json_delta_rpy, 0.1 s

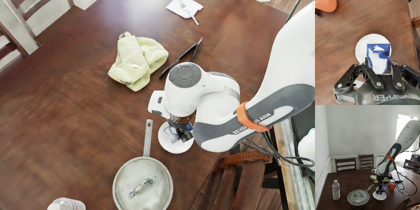R 494 -44 96, -3 -1 -100, -57 82 1, 53. Camera 539 233 825, 4 -46 -89, -100 -8 0

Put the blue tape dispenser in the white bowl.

{"arm": {"position": {"x": 0.2, "y": 0.0, "z": -6.9}, "grip": 0.15}}
